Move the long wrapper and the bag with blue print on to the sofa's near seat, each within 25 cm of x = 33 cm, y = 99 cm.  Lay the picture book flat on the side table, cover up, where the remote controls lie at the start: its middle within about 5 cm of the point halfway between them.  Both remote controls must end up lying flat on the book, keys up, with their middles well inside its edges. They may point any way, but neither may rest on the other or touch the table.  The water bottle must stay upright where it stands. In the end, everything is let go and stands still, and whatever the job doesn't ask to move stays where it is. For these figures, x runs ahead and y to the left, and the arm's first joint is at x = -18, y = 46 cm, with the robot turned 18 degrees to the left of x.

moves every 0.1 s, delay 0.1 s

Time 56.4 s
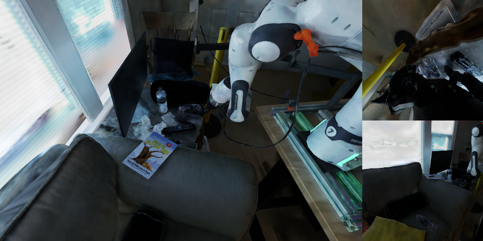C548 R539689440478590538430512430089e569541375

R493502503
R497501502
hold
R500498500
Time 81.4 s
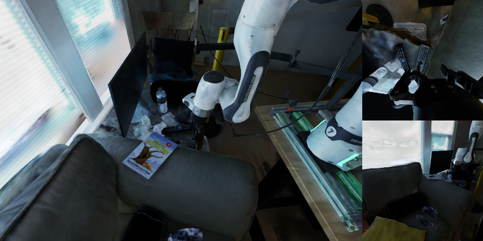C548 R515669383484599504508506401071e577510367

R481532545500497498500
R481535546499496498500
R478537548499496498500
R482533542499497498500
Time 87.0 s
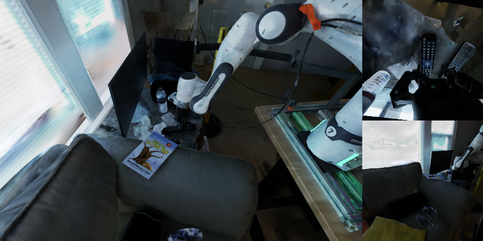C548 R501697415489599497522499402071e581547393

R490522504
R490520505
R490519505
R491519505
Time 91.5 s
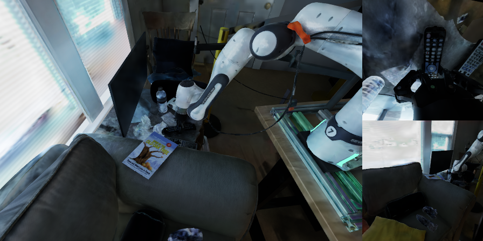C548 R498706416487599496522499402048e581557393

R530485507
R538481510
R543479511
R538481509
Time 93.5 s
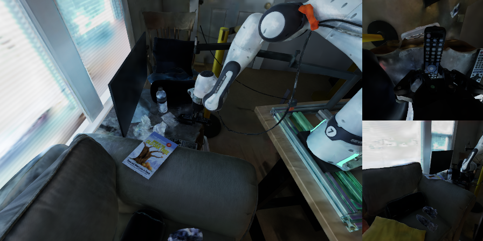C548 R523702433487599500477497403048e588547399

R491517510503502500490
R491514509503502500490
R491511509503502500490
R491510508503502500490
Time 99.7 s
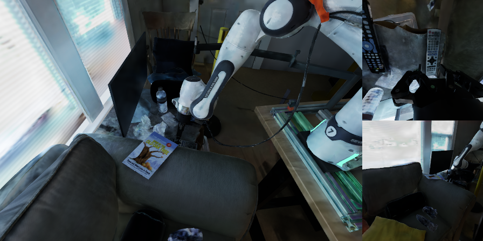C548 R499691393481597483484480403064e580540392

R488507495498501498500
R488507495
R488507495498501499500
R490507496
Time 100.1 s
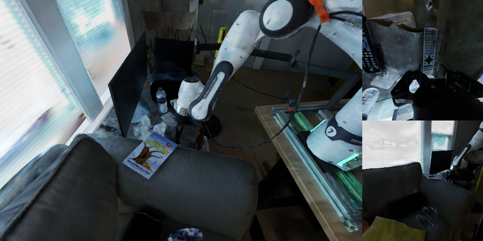C548 R497691391481597482485479403064e580541391

R491508499
R493508501
R493507502
R493507503
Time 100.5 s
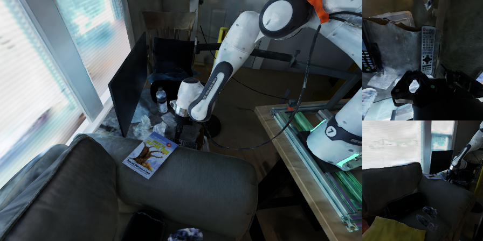C548 R497691390481596481485478404064e579541391

R493507503
R493507503
R493506503
R495504502
R497502502
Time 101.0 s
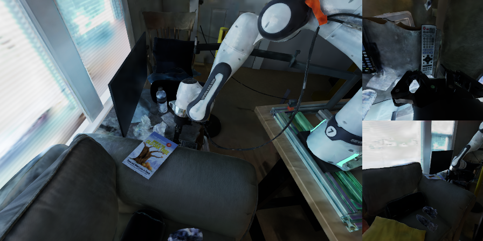C548 R495693390482596481484478404064e579543390

R499501501
hold
hold
hold
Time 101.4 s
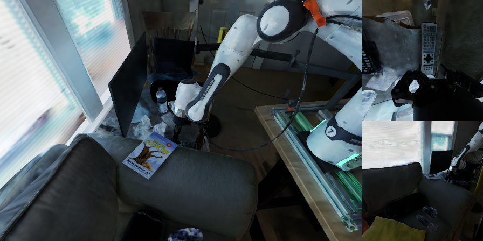C548 R495694390482596481483478404064e579545390

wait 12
R500508501
R499516502499501500500
R499517502
R496522503
R494523503
R492523503
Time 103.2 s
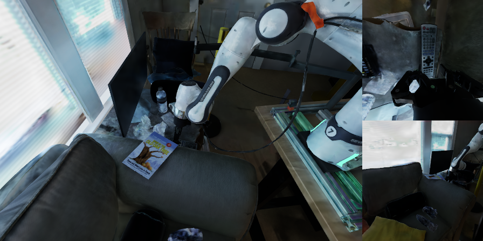C548 R496697390483596480482477404064e579547390

R492519503
R491517503
R492516503
R492516504
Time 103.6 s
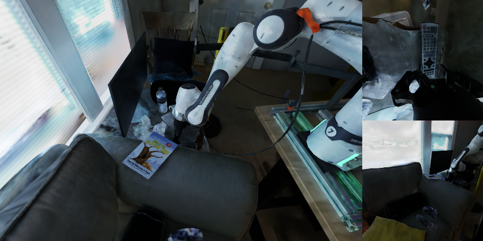C548 R495700389482596480481476405064e578550390

R492517504
R493518504
R493516504
R494514504
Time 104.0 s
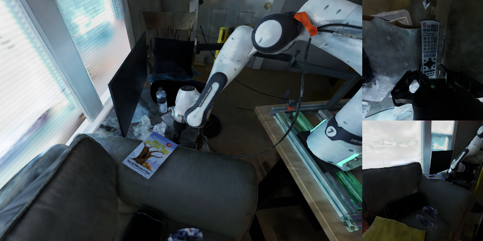C548 R494703389482596479481476405064e578553389

R495511505
R495509505
R496508505
R496507505
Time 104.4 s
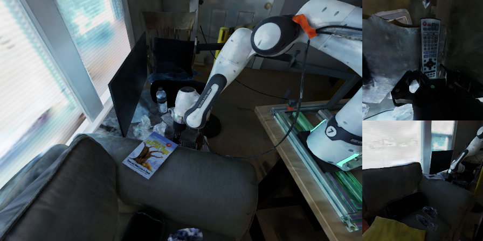C548 R494704389482596480481476405064e578555389

R497507504
R498506504
R500504503
R500502502
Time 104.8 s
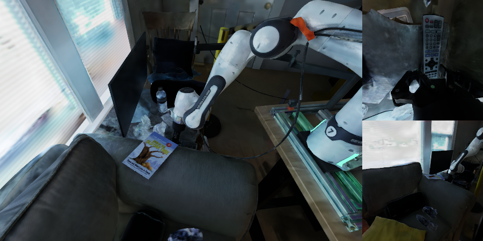C548 R493706390482596480482477404064e577556389

hold
hold
hold
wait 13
R501499499500500499460
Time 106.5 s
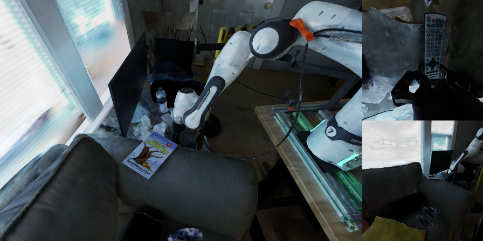C548 R493706390482596480482477404064e577556388

R501499499500500499460
R501499499500500499460
R501500498500500500460
R501500498500500500460
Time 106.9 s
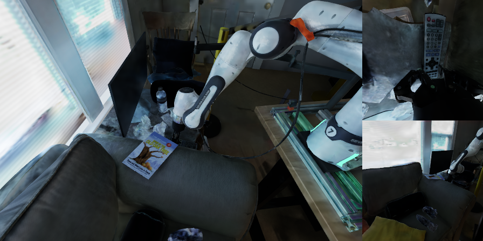C548 R493705390482596480482477404048e577556388

R501500498500500500460
R501500499500500500460
R501500499
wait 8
R509481504
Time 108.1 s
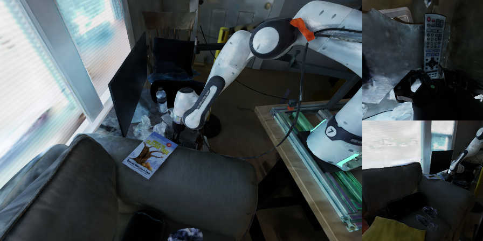C548 R493705390482596480483477404048e577555389

R518461508
R526442507
R531427506
R536424493502501500490
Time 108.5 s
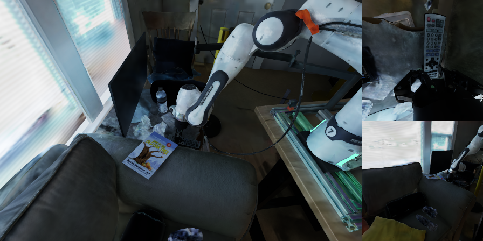C548 R498697391483597481483478404048e579545390

R538425479503501500490
R539430465504501500490
R539434458504501500490
R535440452505501500490
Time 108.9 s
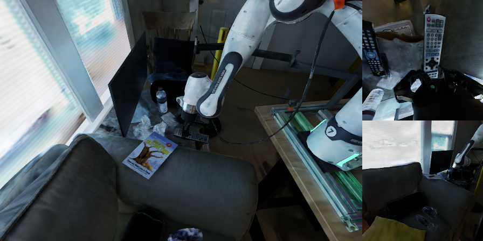C548 R509680384484597483481480404048e582525388

R530444448506501500490
R519453448505501501490
R509462449504501502490
R501469453502500502490
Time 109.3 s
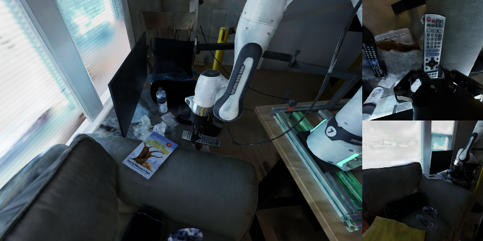C548 R519667367485598486480484403048e582509376

R495477455
R490482456501500503490
R486486456501500503490
R485490457501500503490
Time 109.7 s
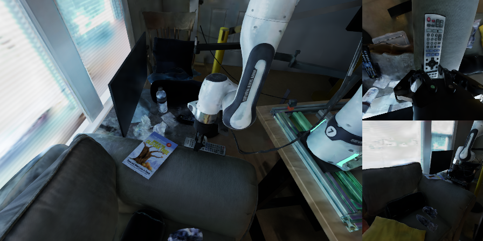C548 R520664355486598487480484403048e580504367

R484493461501500503490
R484495468501500503490
R485496474501500503490
R486495482501500503490
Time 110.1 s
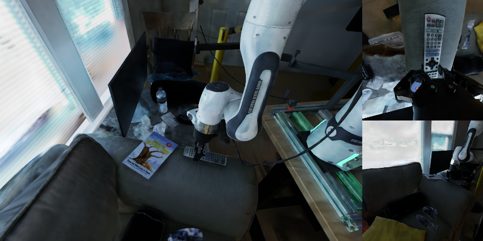C548 R519664344486598488480485403048e577504359

R486499489500499503490
R487502493500499503490
R487505496500500504490
R487508496500500504490
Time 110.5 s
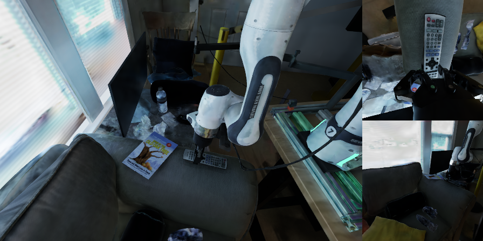C548 R519665343486598488480486403048e576504356

R487510494499499503490
R486511492499499503490
R484510493499499503490
R482507494499499504490
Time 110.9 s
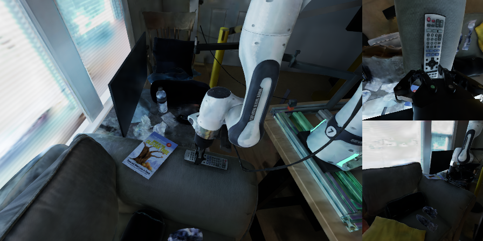C548 R521667343486598488479486403048e575506356

R481505494499499504490
R481503494499499504490
R481502494499499503490
R481502494499499503490
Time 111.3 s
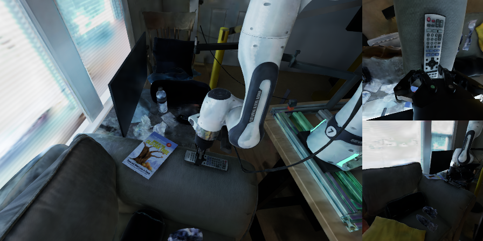C548 R520668342485598488479485403048e574507356

R483502494499499503490
R489502494
R494502495
R498501497
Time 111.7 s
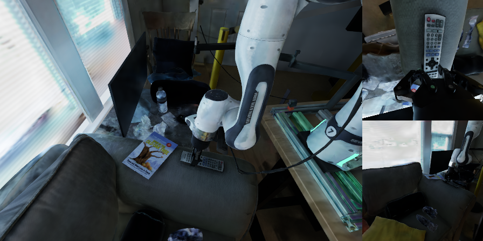C548 R516669341483598488480485403048e573508356

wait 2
R502500500
R502500500
R502500500
R502500500
R502500500
R502500500
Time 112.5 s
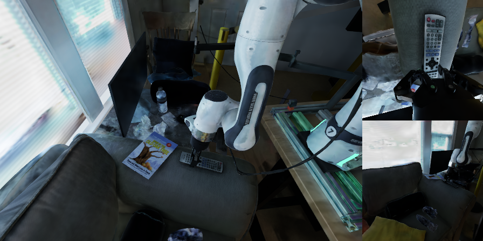C548 R515669341483598488480484403048e573509356

R502500500
R502500500
R502499500
R502499500
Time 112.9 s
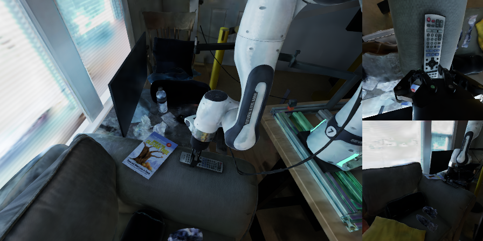C548 R515669341483598487481484403048e573509357

R502500500
R502499500
R502499500
R502499500
R502499501500500499519
R502499501500500499519
R502499501500500499519
R501499500500500500511
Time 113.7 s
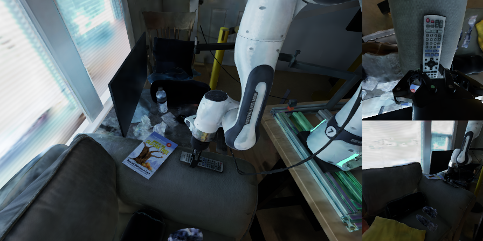C548 R516669341483598487480484403066e573509357

hold
R499498500
R498498500
R498498500
R498498500
R499499501
R499499501
R499499501
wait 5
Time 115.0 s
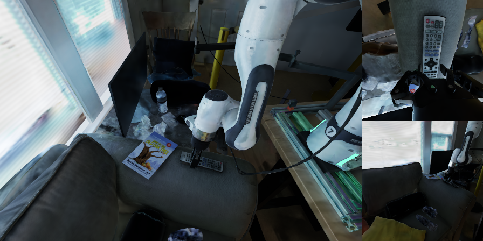C548 R516669341483598487481484403066e574507357

R498476498
R495453497
R489452492507502497486
R493462493508503496486
R490474488514505495489
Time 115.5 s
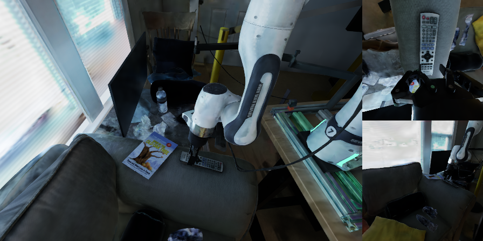C548 R512658340483598490480487403053e577502352

R493486487512505496500
R483493483516507495500
R471497481519509495500
R460498479523511495500
